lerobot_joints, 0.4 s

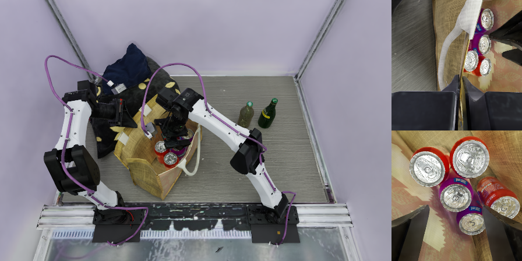R joints 52 130 137 -84 -21 -60, 255 82 169, -16 39 -91, 91 42 2, 78. L joints 12 92 83 -71 52 25, 306 242 209, 27 -75 -60, -41 -66 63, 4. Camera -175 -2 971, 51 0 -86, 0 -100 0
{"right_j1.pos": 52.3, "right_j2.pos": 129.6, "right_j3.pos": 136.9, "right_j4.pos": -84.4, "right_j5.pos": -21.4, "right_j6.pos": -60.2, "right_grip.pos": 87, "left_j1.pos": 11.5, "left_j2.pos": 92.2, "left_j3.pos": 83.0, "left_j4.pos": -70.5, "left_j5.pos": 51.6, "left_j6.pos": 25.5, "left_grip.pos": 4}

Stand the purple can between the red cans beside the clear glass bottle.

{"right_j1.pos": 52.1, "right_j2.pos": 130.6, "right_j3.pos": 136.3, "right_j4.pos": -84.1, "right_j5.pos": -21.3, "right_j6.pos": -61.0, "right_grip.pos": 88, "left_j1.pos": 11.5, "left_j2.pos": 92.2, "left_j3.pos": 83.0, "left_j4.pos": -70.5, "left_j5.pos": 51.6, "left_j6.pos": 25.5, "left_grip.pos": 0}
